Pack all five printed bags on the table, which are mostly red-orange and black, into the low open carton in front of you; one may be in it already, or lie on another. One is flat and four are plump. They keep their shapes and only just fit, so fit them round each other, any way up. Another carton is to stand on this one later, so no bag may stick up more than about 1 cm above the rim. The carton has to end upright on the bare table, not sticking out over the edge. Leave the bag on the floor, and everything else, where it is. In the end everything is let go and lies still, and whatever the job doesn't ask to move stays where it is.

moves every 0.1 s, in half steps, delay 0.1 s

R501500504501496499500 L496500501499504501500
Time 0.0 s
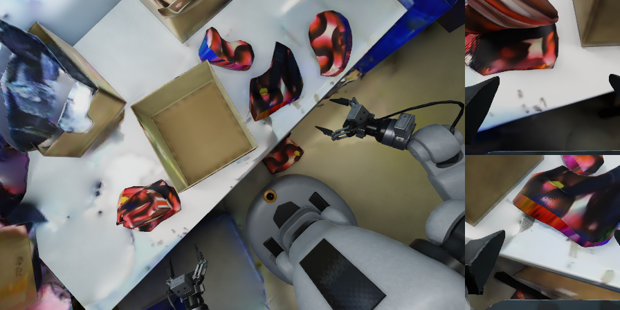C587 R565683292428557541549499587099e669639187 L449690178462559571588499547099e549640071

R501502510503492497500 L492500503499506504500
R506504523506486494500 L480498506497514508500
R509506531510480493500e536480572 L475500509494520511500e432484472
R514510545513472490500e543472596 L462498510490526516500e409480469
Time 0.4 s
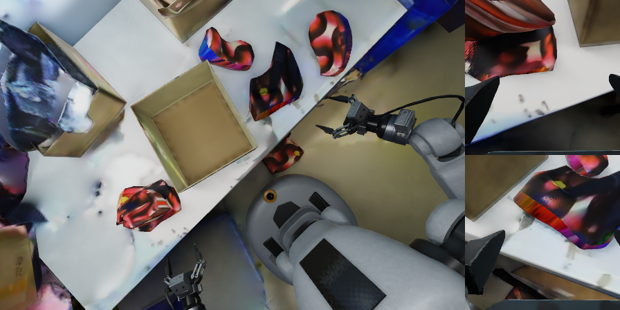C587 R565683294427557537542495591099e672639194 L447690179466559573591504540099e544640069

R517516548511468486500 L462500513489530517500
R520516556511468483500 L456498513487530521500
R520514556514466483500 L456496513487530521500
R521516558514468483500 L459494516485530521500
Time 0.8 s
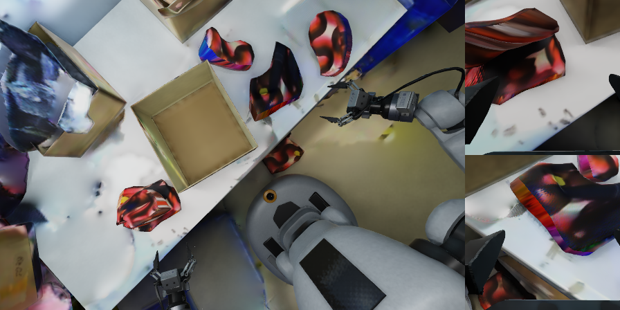C587 R568686303425562524518484597099e679633214 L440689182474561575596518519099e525636065

R521518558513470482500 L458494514485530521500
R520516556513468479500 L462492516485530521494
R521516555513468479500 L460492514485528521494
R521516555513470479500 L465490516486530523493
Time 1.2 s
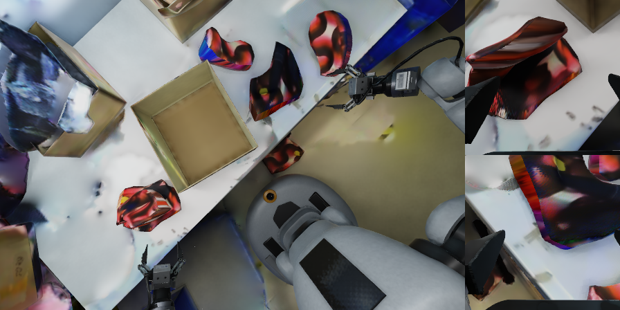C587 R571689313429570513492475596099e680627234 L432688186481566573594533495096e508631064

R521520552513470479500 L463490514483530523500
R520520548513470476500 L465492513483528523495
R523520548513472476500 L465490516485528521500
R521518547514472477500 L468492513483528520500
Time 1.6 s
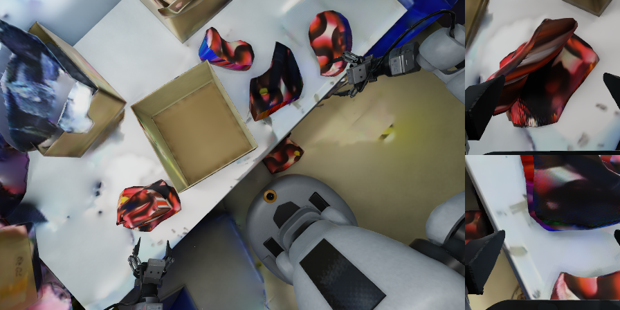C587 R575692323439579505467469589099e677618251 L426686189485571569584546471090e493625066

R523520545513472476500 L466492514483530520500
R521518544513470476500 L469492514483530520500
R521516544515470476500 L469494511483530520500
R524516541515472476500 L472494511483530520500
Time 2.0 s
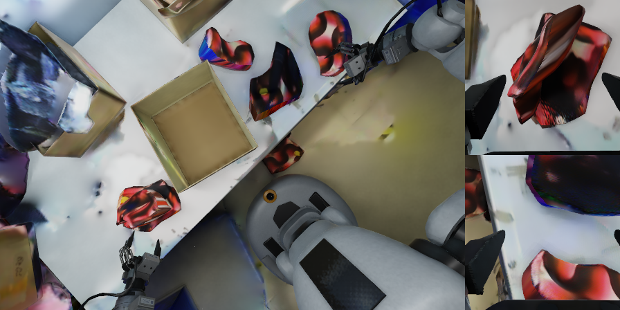C587 R579695332452588503444467576099e672609264 L420685192489577563568552448088e479616070

R523516540515472476500 L470494510483530520500
R524516538515472476500 L473494510483532517500
R523514537514472477500 L475494509483532517500
R521512532514470477500 L473494507483530517500
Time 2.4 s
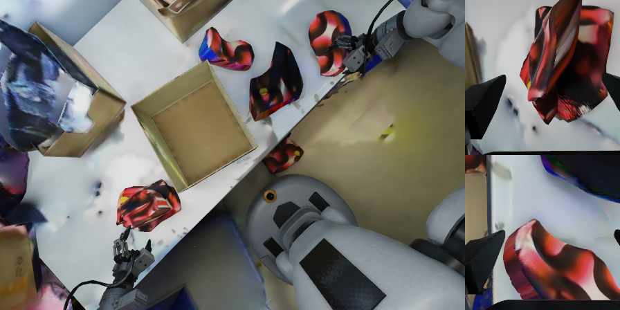C587 R583698340466594505425470559099e667602274 L416683195492583555546552429088e469608076

R521512532517470477500 L477496506483530514500
R521510530517470480500 L480496506484526513500
R521508527515470482500 L483498503487522510500
R520506525515470482500 L490500501492516506500
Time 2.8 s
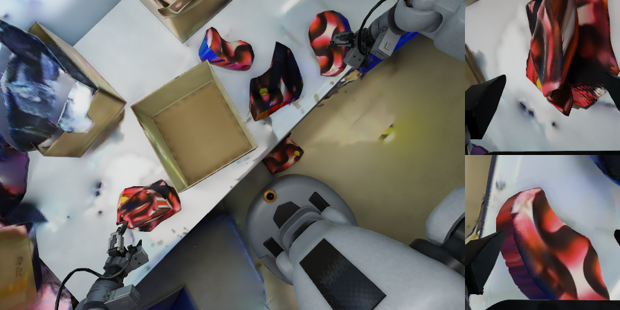C587 R587699347479597511410477538099e662597279 L412682196494588547525547416088e461600082

R517504523515472484500 L490502499493510504500
R509502511510482490500 L494502497496504501500
R507502507507484493500 L499502499
R509500508508480491500 L500504497
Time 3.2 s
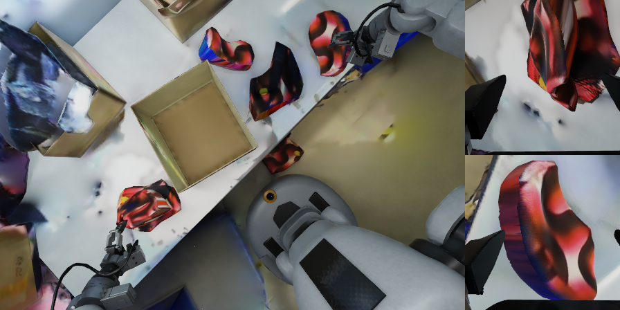C587 R590699352486598517404483521099e661596280 L410682197494589545519545413088e458598085

R509500508508482491500
R504500504506488494500
R504500504504488496500
R507500507507486496500
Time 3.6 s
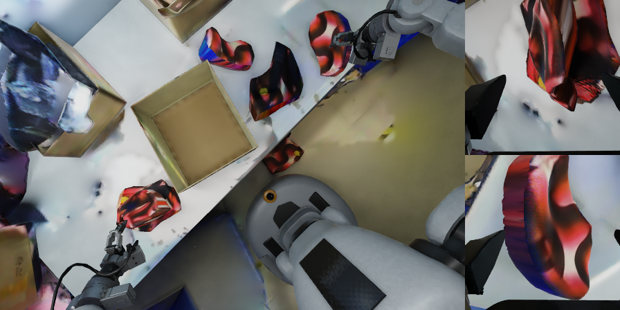C587 R592699354489597521401487509099e661596280 L410682196494589544519545413088e458598085

R507500507507488496500
R503498503504490496500
R501498501503492497500
hold
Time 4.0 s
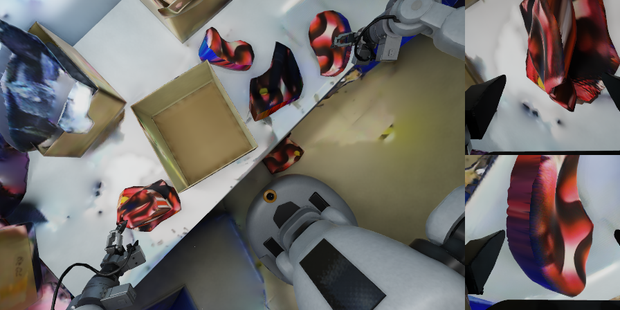C587 R593699355491597524400491500099e662597279 L411682196495589544519545413088e458598085

hold
hold
hold
R497506503 L500506503
R499512504 L499512507
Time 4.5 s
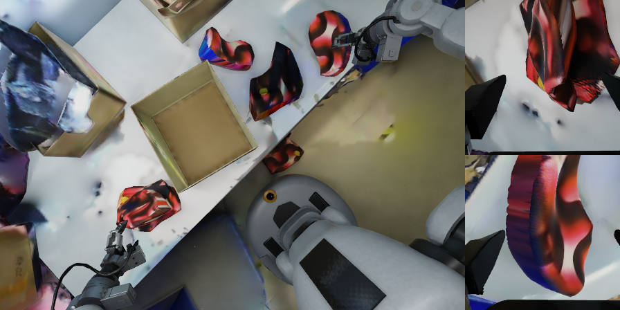C587 R593699355490596525400490499099e662597279 L411682196495589545519545413088e458597085

R501530510 L499526513
R503544511 L496538518
R506556514 L497550520
R507562516 L496554521
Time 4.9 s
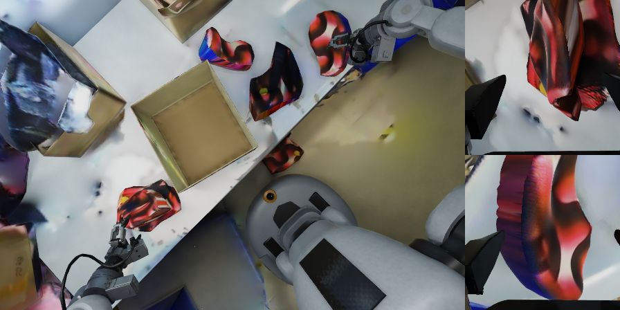C587 R591705357489596525401489499099e658594283 L411688200495589545519545413088e455594089

R507560516 L494554520
R507556513 L493550518
R506546511 L494542514
R506540508 L497534511
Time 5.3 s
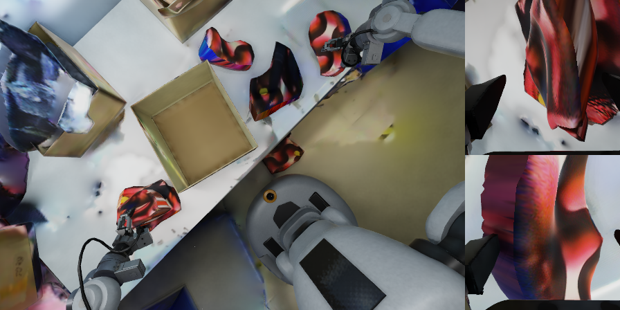C587 R591715360490596525401490499099e650590289 L410698205495589545519545413088e449591098

R506528506 L497522508
R506520503 L497514506
R504510501500502500460 L497506503500500500460
R503506500500502500460 L497502500500500500460
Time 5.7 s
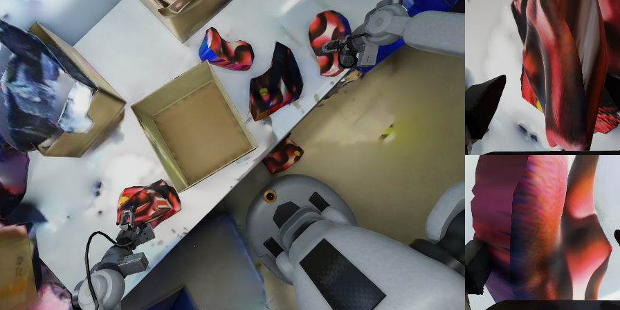C587 R591720361490596525400490499095e646590292 L410702207495589544519545412084e447590102

R503504500500500500460 L499500499500500500460
R503504500501500499460 L500500500500500500460
R504504499499500499460 L500500500500500500460
R506504497499500499460 L499500501500500500461
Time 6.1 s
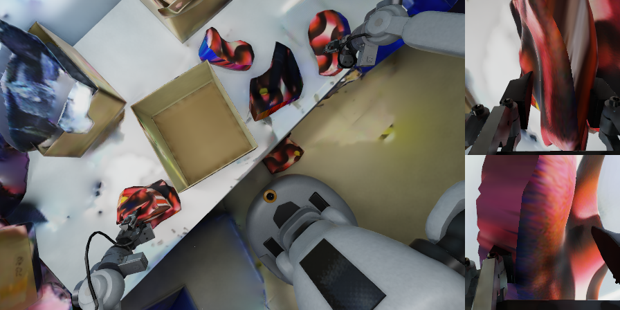C587 R591720361490596525401490499063e646590292 L410702206495589544519544412039e447590102

R506504497499500499460 L499498501500500500464
R504504499500500500460 L500498500500500500464
R504504499 L500500500500500500464
R503502497
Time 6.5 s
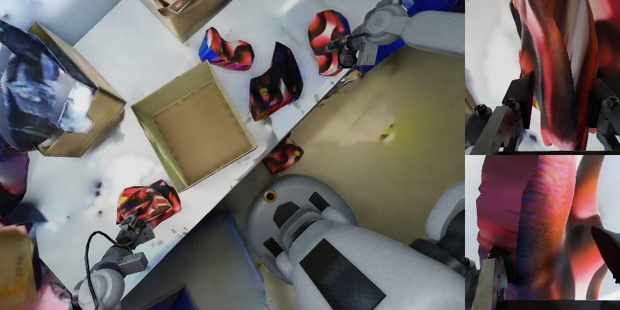C587 R591720361490596525401490499063e646590292 L410702206495590544519544412037e447590102

R503502497
R503494497 L500492500
R503486497 L500484500
R496466499 L500466503
R484448504 L500450508
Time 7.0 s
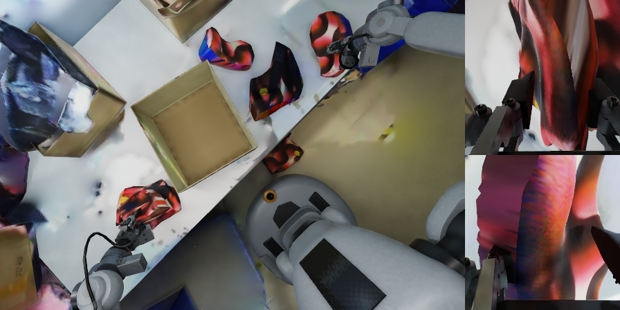C587 R593719360491597524400491500063e648590291 L409701205495590543519544412037e448590101

R462428499 L497426511501500501490
R446418492501496504490 L497412511501500504490
R421416478500494506490 L494396520
R411416473501494507490 L496392521
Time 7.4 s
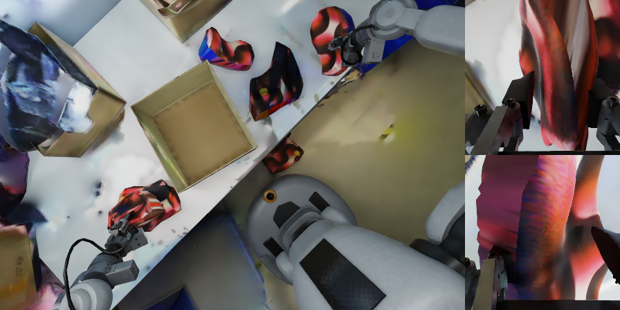C587 R588708357492597523400492499063e652590288 L409687206494590543519543412037e450589097

R402418465501494507490 L490388524
R398416464501492507490 L490390524506502500490
R395416461503492506490 L489406523
R398416464503492506490 L486422517501500499490
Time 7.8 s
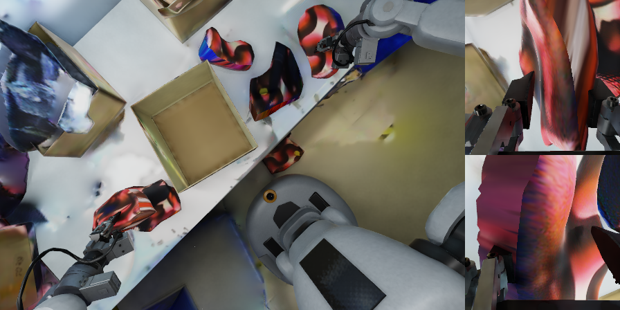C587 R572694349489597522401490496063e651587288 L408666210495589545519545412037e451587096

R411426468501492507490 L492452511
R426436475503494506490 L490472507
R436444476503496506490 L496486501499500501490
R452458486501496504490 L497488503
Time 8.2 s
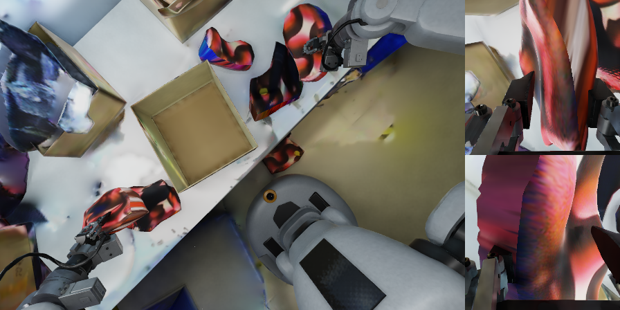C587 R558683341486597521401487492063e646583291 L407658212496590544519544412037e451584097

R453458487501496504490 L496490504
R446452480503496506490 L496496501
R439446479504494507490 L499496501
R439450476503494506490 L499496501
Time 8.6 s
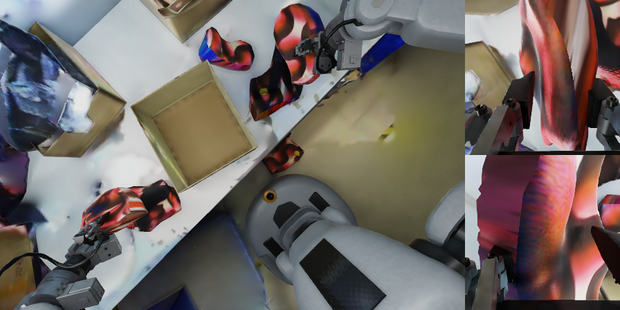C587 R549677337483597520402485490063e643580292 L407657212496590544518544412037e451584098

R436450473503494506490 L499496501
R450460482504494504490
R450464479503496503490
R443464472501496504490
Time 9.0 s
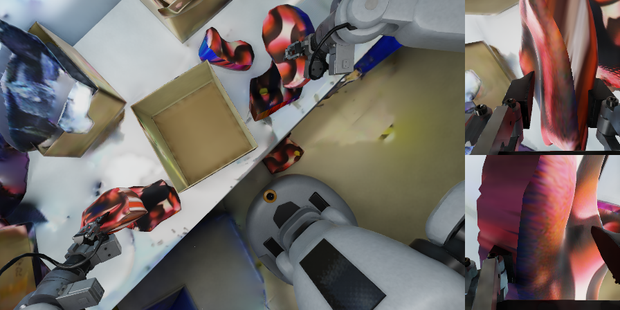C587 R540670332481596520402484487063e638576294 L407657212496590544518544412037e451584098

R429464466503492506490
R431470465503494506490
R435476463501494504490
R443480469501494504490
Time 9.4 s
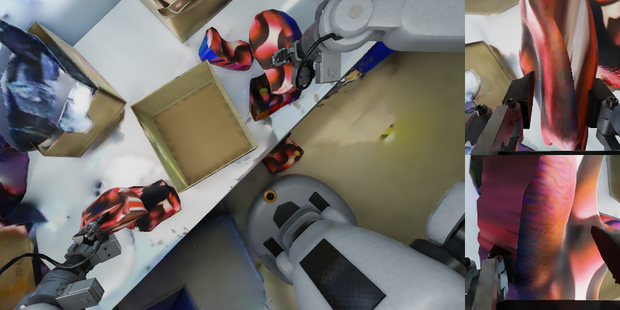C587 R529666325479596520403482484063e631571296 L407657212496590544518544412037e451584098

R455484478
R462486482
R466488483
R469488486
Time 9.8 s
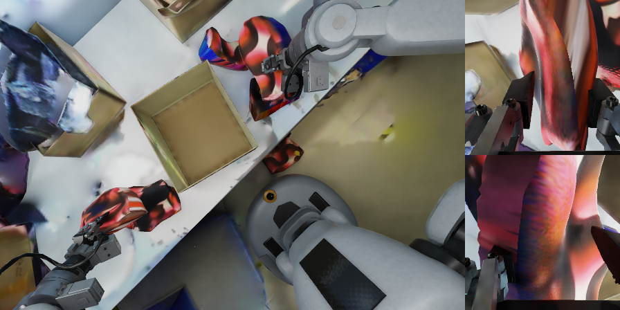C587 R522665320478596519403482482063e625569297 L407657212496590544518544412037e451584098

R473488487500496503490
R477488492
R479488496
R479488496
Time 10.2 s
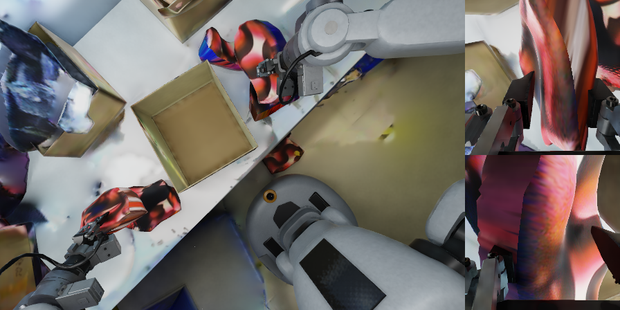C587 R520665318478596519404482481063e622568298 L407657212496590544518544412037e451584098

R479488496
R482488496
R482488496
R483488497
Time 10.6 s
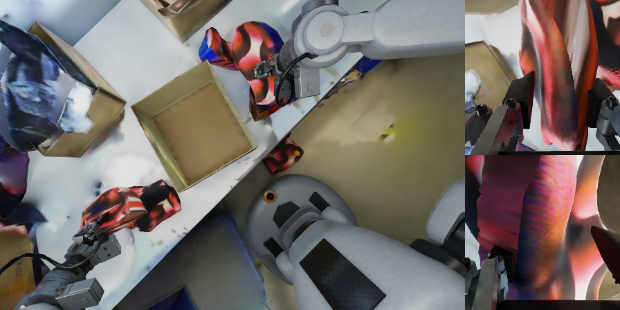C587 R518665317478596519404482481063e620567298 L407657212496590544518544412037e451584098

R484488499
R489488500
R489488500
R490488501
R490488501
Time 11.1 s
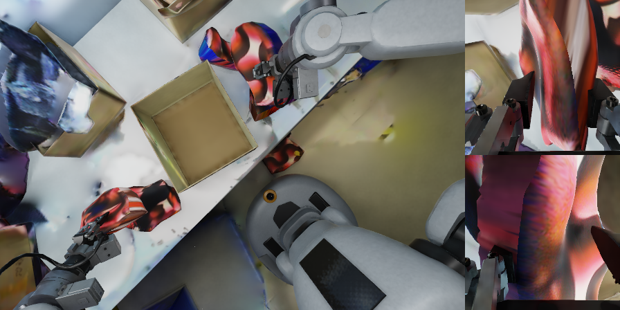C587 R517665316478596519404482481063e619567298 L407657212496590544518544412037e451584098

R492492500
R494494500
R497496500
hold
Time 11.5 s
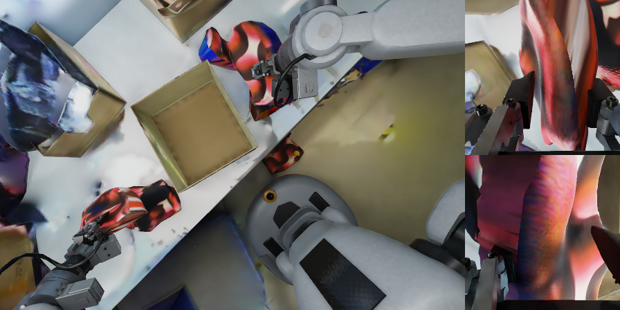C587 R516664316477595519404481480063e619567298 L407657212496590544518544412037e451584098

hold
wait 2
R493498496
R489496492
R469488477
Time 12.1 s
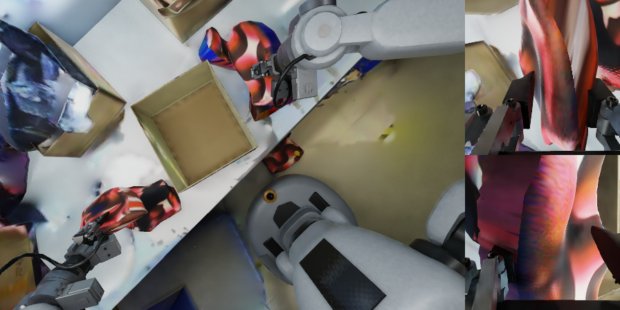C587 R515663316477595519404480480063e618566298 L407657212496590544518544412037e451584098

R453482465499502501490
R456484468
R459488470
R452490463
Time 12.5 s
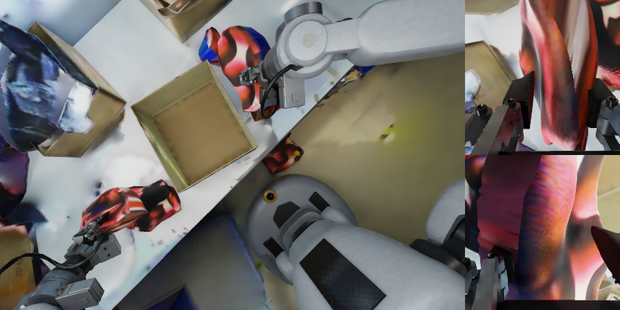C587 R507660310476595519404479481063e611563298 L407657212496590544518544412037e451584098

R446486458
R449492458
R448500456
R449504455
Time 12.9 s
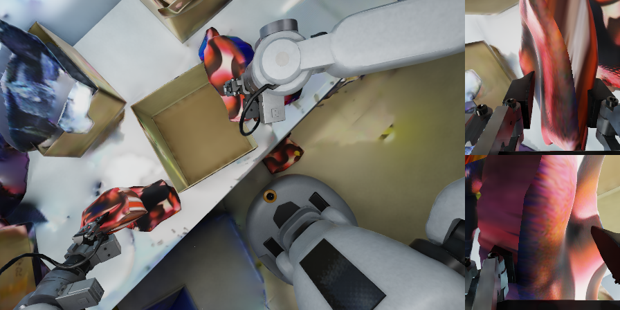C587 R496657301476595519404479481062e599560297 L407657212496590544518544412037e451584098

R452510455503498497490
R452516452504496496490
R456522451504494496490
R460530455504494496490
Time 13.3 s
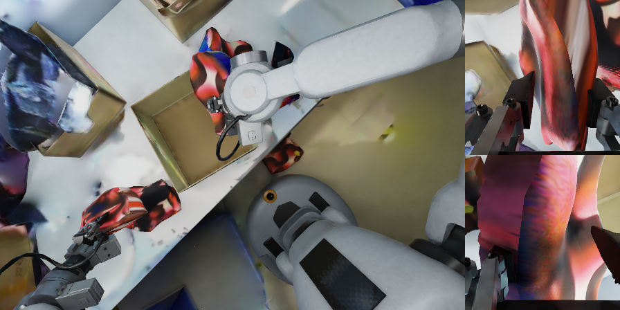C587 R486659292477595520404481479062e586559296 L407657212496590544518544412037e451584098

R460540458506494497490
R462542459506494497490
R465548462504492496490
R465552465504490496490
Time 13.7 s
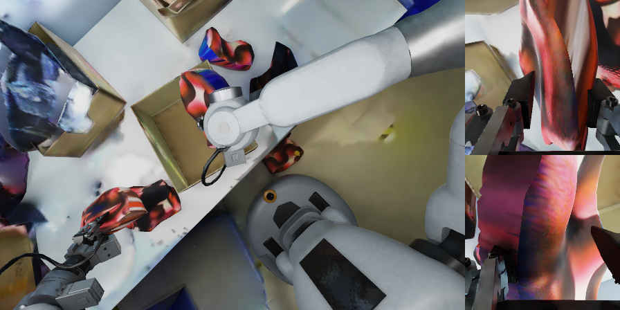C587 R478666283478595523405484474062e573561293 L407657212496590544518544412037e451584098

R467554468506492497490
R470558473504492499490
R470564479503490497490
R472564483501490496490
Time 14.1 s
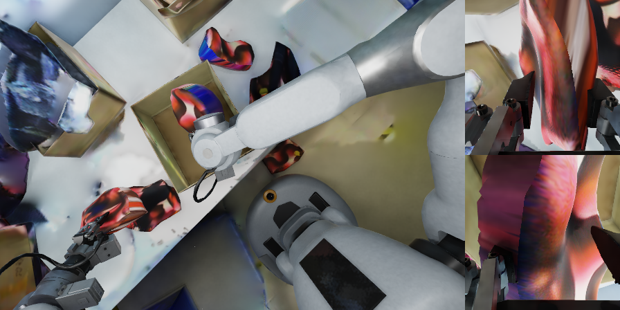C587 R471677276477594524407486467062e561566290 L407657212496590544518544412037e451584098

R469564486499490499490e465558502
R465564490497490500490e472566506
R467566487496490501490
R459560493494490503490
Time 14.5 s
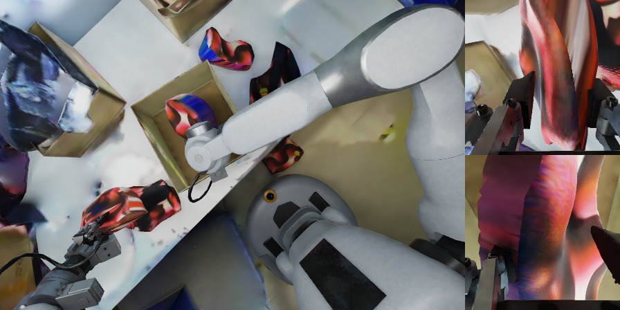C587 R464689273476595522409486460062e554576290 L407657212496590544518544412037e451584098

R458560500492490503490
R458558509492492503490e487568504
R459560510492494503490e490574504
R458562506489496506490
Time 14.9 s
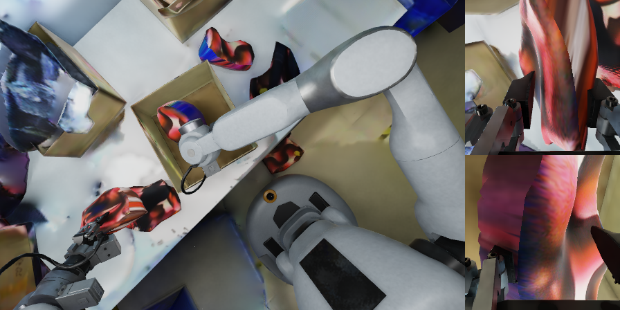C587 R455700272472595514413482454062e550586289 L407657212496590544518544412037e451584098

R462554507490496504490
R473548507494496503490
R477544509
R486544506e490544490
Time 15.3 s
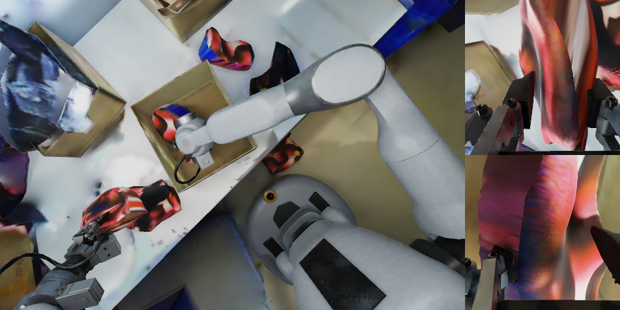C587 R447710273469595508415476453062e547596288 L407657212496590544518544412037e451584098

R487540504e490544490
R487532501
R487526501
R492518503
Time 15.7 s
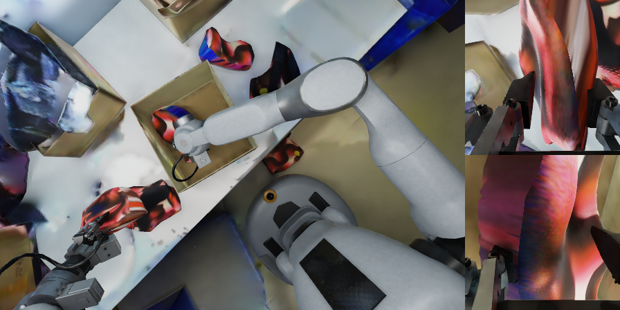C587 R444716273469595508415476453062e545603286 L407657212496590544518544412036e451584098

R497514503
R500510503499500499517
R503508500499500499517
R506506500499500499515
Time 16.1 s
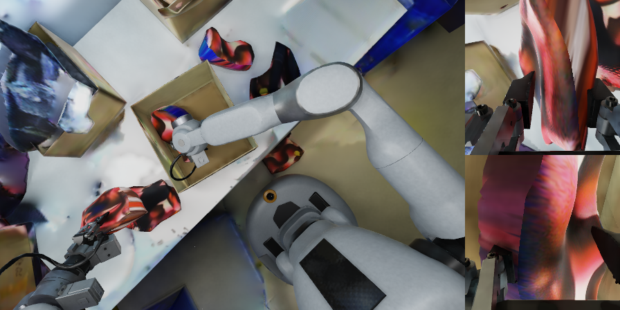C587 R443718273469595508415476453068e544604285 L407657212496590544518544412036e451584098

R504504499500500500506
R504504499
R504504501
R504504504
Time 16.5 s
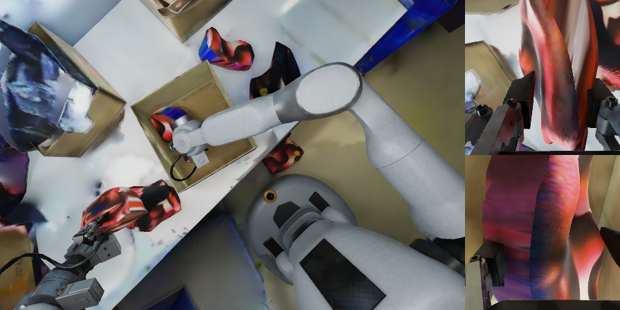C587 R443718273469595507415476453078e544604285 L407657212496590544518544412036e451584098

R503504503
hold
hold
R503496500
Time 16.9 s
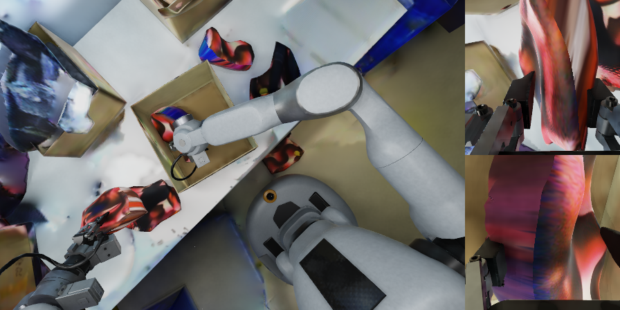C587 R444718273469595508415476453078e544604285 L407657212496590544518544412036e451584098

R504490499
R507472499
R510458499
R508438497
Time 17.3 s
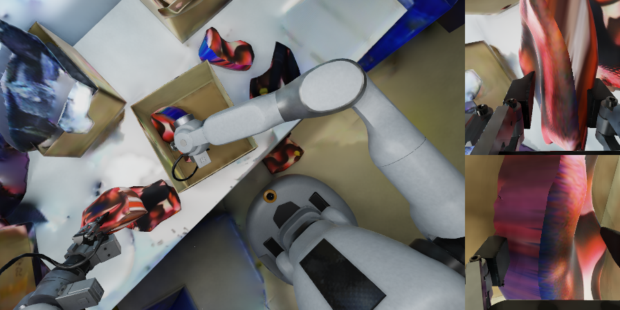C587 R445716273469595508415476453078e545602286 L407657212496590544518544412036e451584098

R508428494
R503444494
R501444496e517484511 L503500506
R504436496e518482513 L506500508
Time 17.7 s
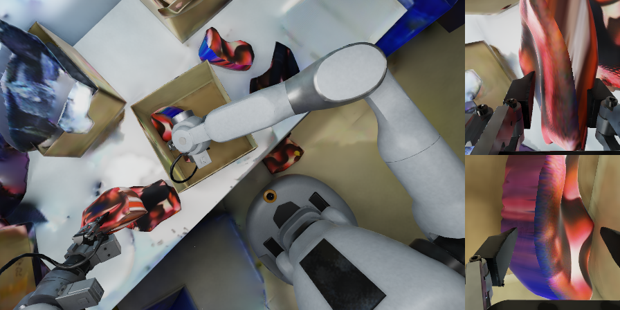C587 R447705273469595508415476453078e549596289 L407657212495590544518544412036e450584098

R499424496 L507500510
R500424494 L513500518
R503424497 L517500525
R501422499499500499500 L520498528
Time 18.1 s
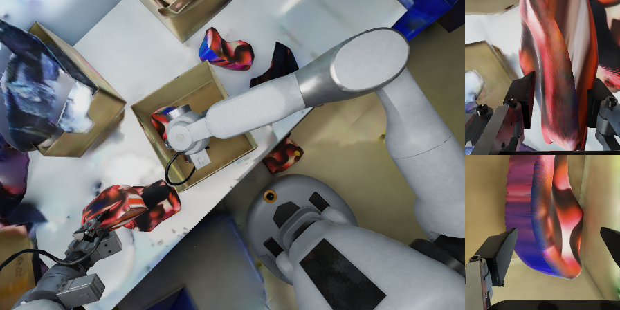C587 R448691273469595508415476453078e552591291 L408656215495590544519544412036e450582100

R507422504494506497500 L526498537501502501490
R513424513493510496500e520478508 L533498549
R510446516497508497500e517490508 L528500537
R516456518491514494500 L528500539
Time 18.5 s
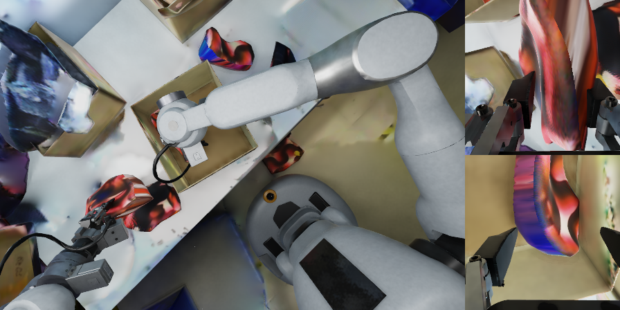C587 R450678275472596506412477458078e555585292 L412655223494589545518545413036e448579104

R528458528484524490500 L531498551500502503490
R531456551484532490500 L540496562
R534464554484532490500 L540500559
R534474554484534490500 L537502559
